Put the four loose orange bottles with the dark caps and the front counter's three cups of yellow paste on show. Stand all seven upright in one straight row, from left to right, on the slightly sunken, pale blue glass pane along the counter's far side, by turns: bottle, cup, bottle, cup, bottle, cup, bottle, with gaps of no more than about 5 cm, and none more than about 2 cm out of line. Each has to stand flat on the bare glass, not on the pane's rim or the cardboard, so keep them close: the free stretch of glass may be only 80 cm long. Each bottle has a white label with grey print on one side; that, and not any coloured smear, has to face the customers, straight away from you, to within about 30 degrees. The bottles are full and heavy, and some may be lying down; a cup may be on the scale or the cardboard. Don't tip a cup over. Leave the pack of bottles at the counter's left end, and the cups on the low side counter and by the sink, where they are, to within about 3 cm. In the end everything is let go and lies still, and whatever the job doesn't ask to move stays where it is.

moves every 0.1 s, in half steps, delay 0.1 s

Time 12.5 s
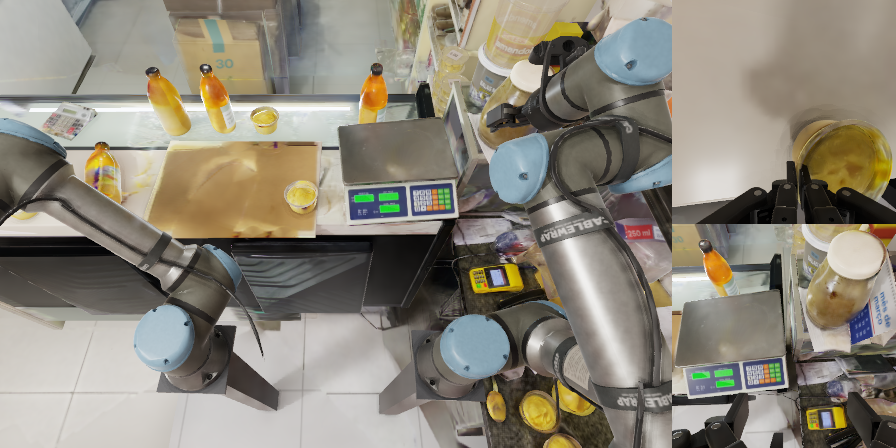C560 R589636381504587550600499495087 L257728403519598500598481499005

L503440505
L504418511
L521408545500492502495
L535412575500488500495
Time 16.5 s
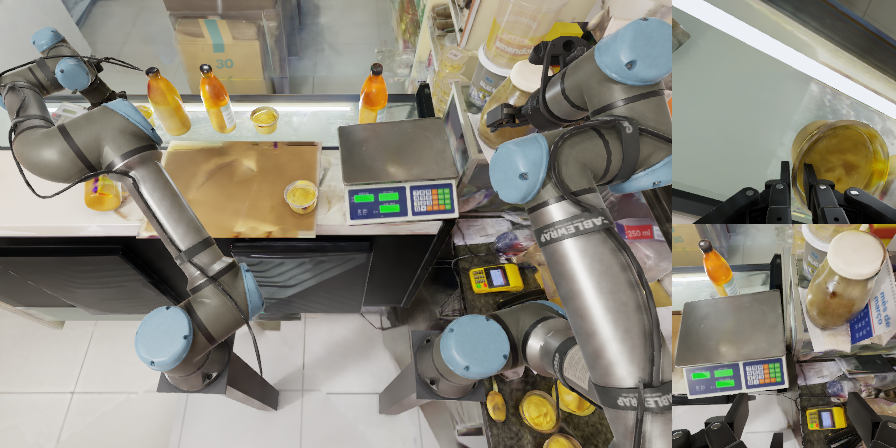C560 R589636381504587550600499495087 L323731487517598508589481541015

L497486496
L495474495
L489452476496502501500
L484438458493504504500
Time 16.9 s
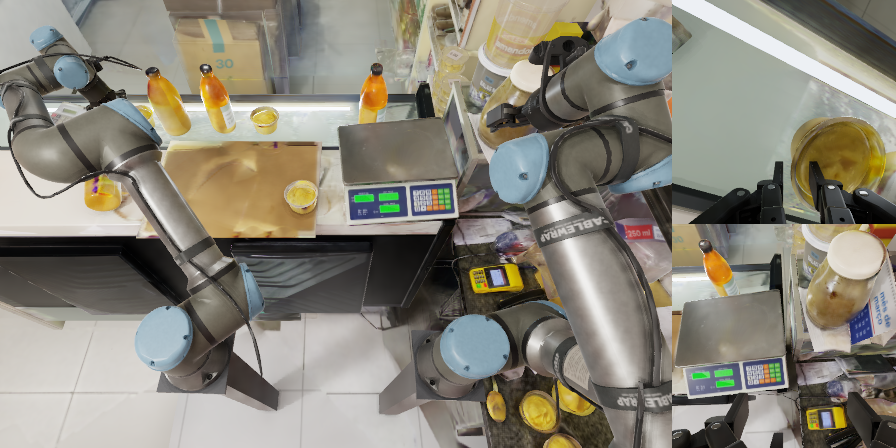C560 R589636381504587550600499495087 L323730487518598508589481541026

L480444422485508505540
L482460402479508506540
L481468373473512507540
L479466365471512510540
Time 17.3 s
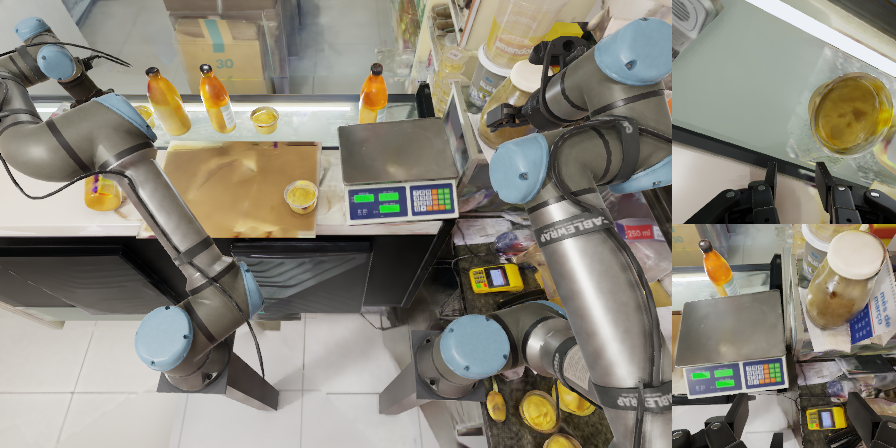C560 R589636381504587550600499495087 L321721475515599499591486538038

L479466376475512509536
L483472395479510508524
L490480429485508505512
L492486449489506504500
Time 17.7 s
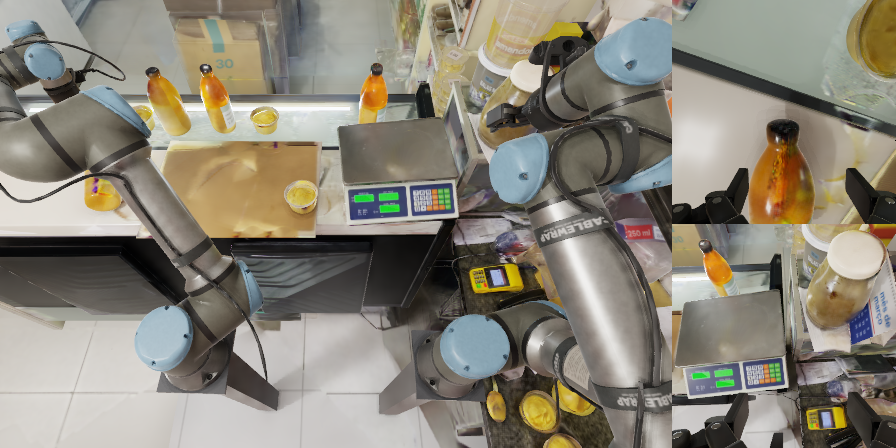C560 R589636381504587550600499495087 L317715451509598480595498532087

L495492476
L497494486
L498496498
L498496498
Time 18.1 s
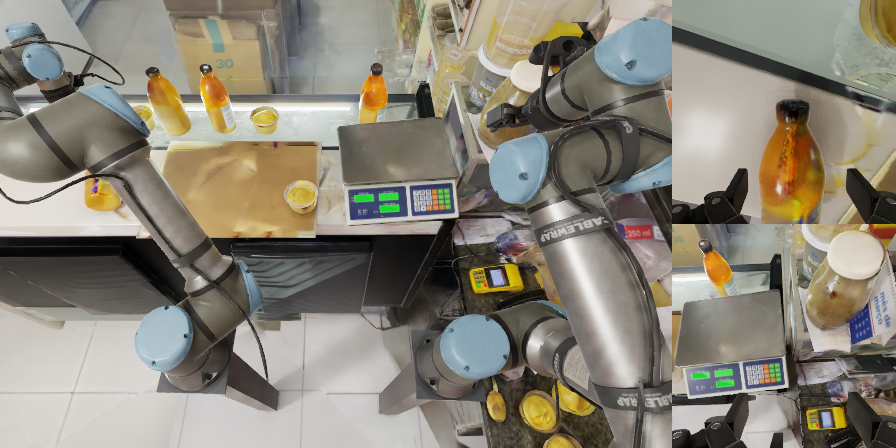C560 R589636381504587550600499495087 L317714447507597477595500530087

L498496498
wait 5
L501510496
L502520491
L505540483
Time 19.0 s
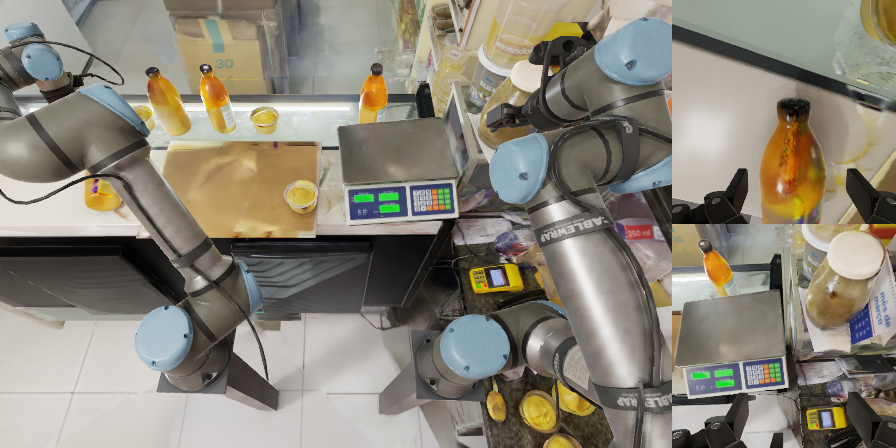C560 R589636381504587550600499495087 L317714446507597477595500531087

L507552476
L507564474
L506566478
L505558485
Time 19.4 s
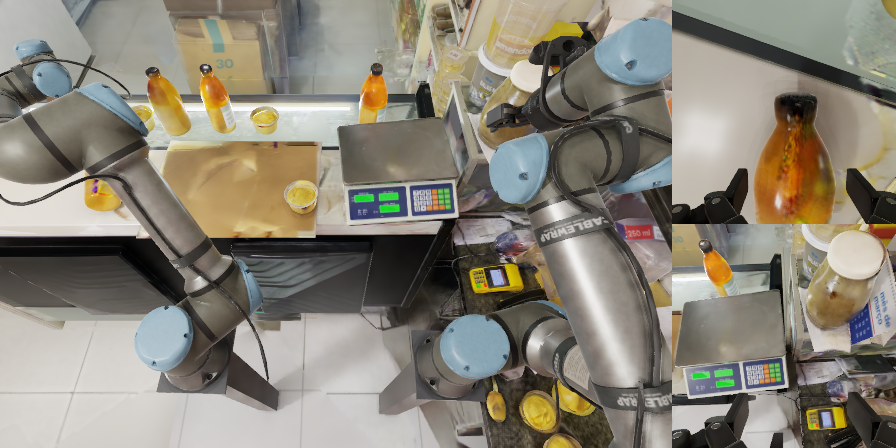C560 R589636381504587550600499495087 L318724442507597477595500531087

L504548487
L502538491
L502536491
L501524496
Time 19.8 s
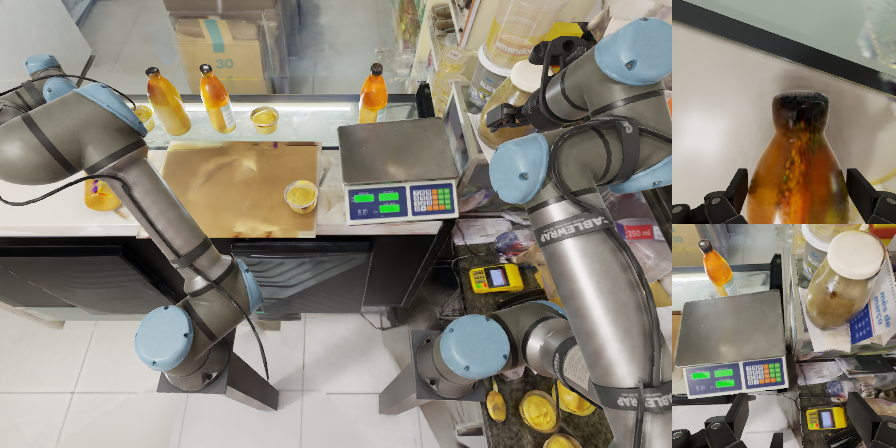C560 R589636381504587550600499495087 L318732440507597477595501531087

L502514498
L500504500500500498460
L500500500500500498460
L500502502500500500460
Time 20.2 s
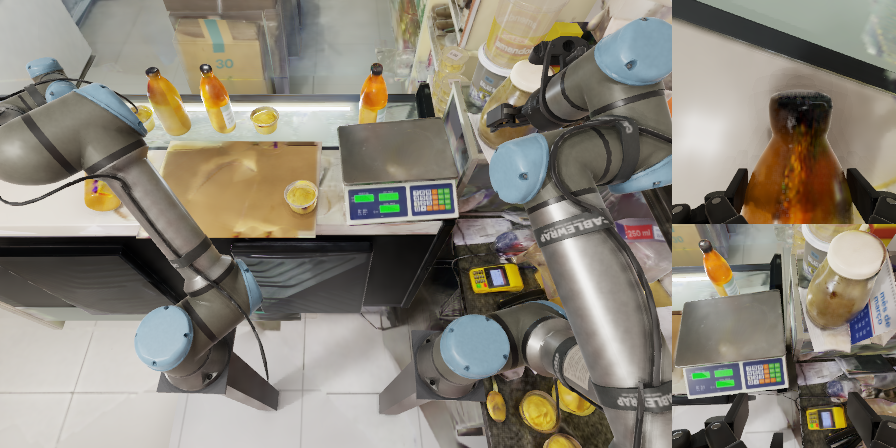C560 R589636381504587550600499495087 L319734439507597477595500531085

L500502502500500500460
L498502502500500500460
L500502500500500500460
hold
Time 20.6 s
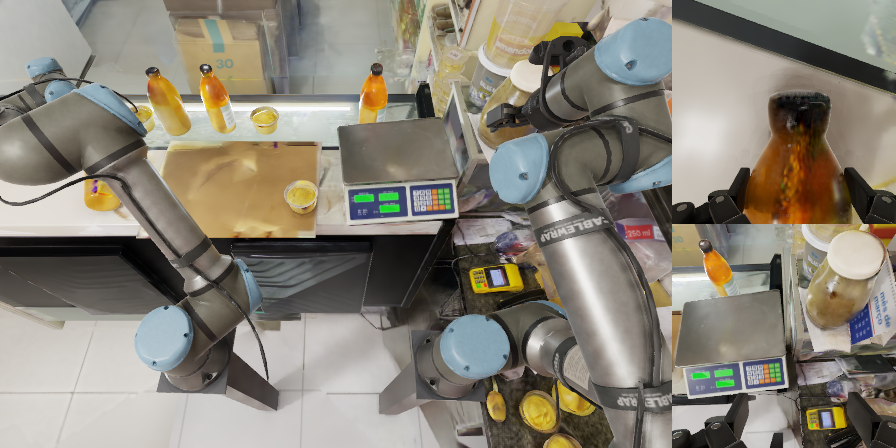C560 R589636381504587550600499495087 L319734439507597477595500530084

hold
hold
hold
L502494498506500501490
L502486498513500504490
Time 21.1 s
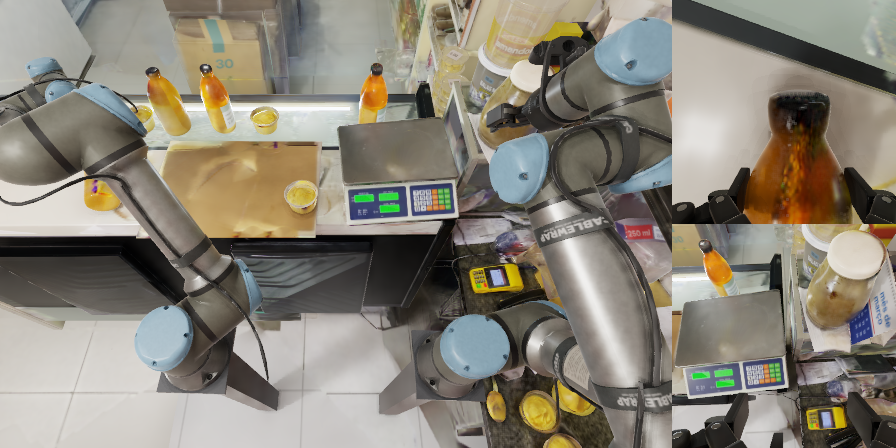C560 R589636381504587550600499495087 L318734440507597477595500530084

L503476495519500504490
L502470498520500508490
L500462500524500507490
L497458505526500509490
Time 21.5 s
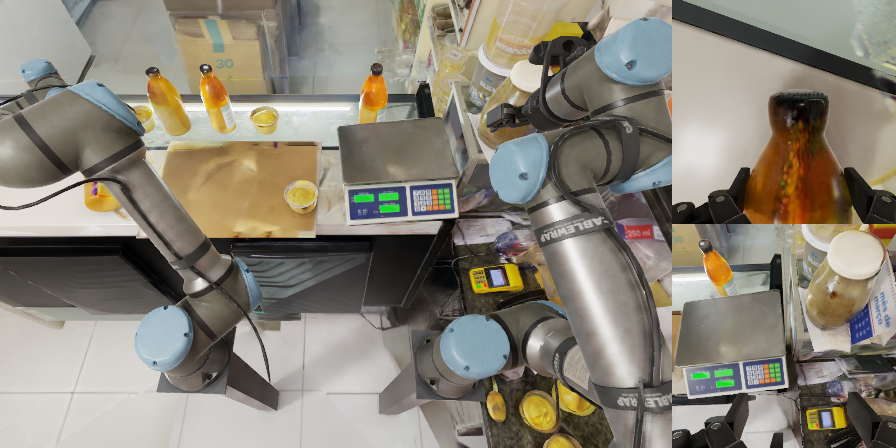C560 R589636381504587550600499495087 L319730439504599488595500531083

L494454511531500510490
L495452515531500512490
L494450520535500511490
L494448520535500511490
